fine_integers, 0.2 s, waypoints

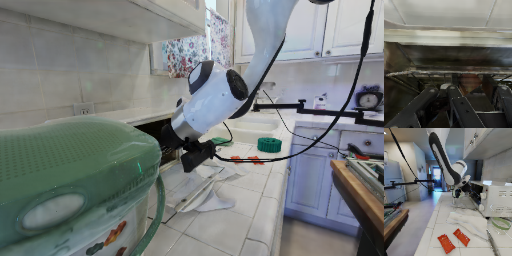R 719 133 78, 77 -19 -62, 24 97 0, 37. Camera 416 589 287, 33 -92 -23, -94 -33 -2
71882,13302,7811,2674,22218,-1295,3676

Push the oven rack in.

71962,12984,7405,2666,22280,-1282,3713
